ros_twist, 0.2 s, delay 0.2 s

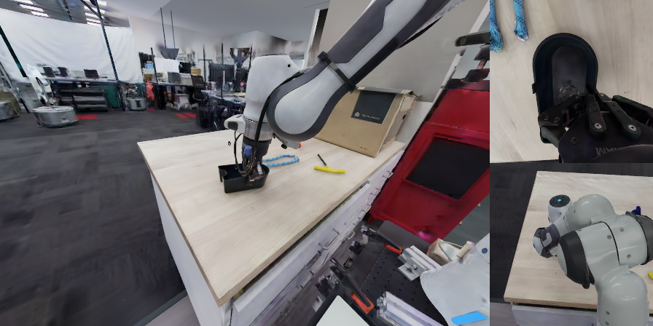R 508 212 42, 11 -4 -99, -95 28 -12, 5. Camera 182 503 341, 68 -56 -47, -60 -80 8

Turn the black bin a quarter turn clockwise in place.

twist: {linear: {x: 0.001, y: 0.001, z: 0.088}, angular: {x: 0.00, y: 0.00, z: 0.00}}
gripper: {position: 0.000}
